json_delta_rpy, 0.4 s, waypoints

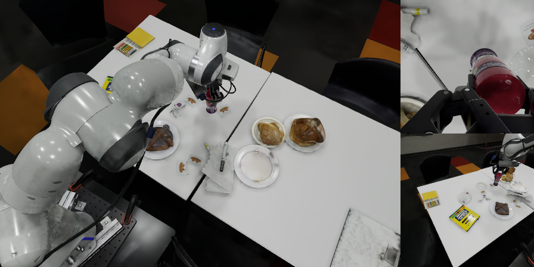R 679 -162 152, 1 -3 -100, 59 81 -2, 49. Camera 101 -429 1072, 40 22 -89, 50 -87 1

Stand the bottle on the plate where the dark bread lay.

{"arm": {"position": {"x": -68.2, "y": -158.2, "z": 31.0}, "rotation": {"roll": 1.6, "pitch": 0.8, "yaw": 1.1}, "grip": 0.34}}
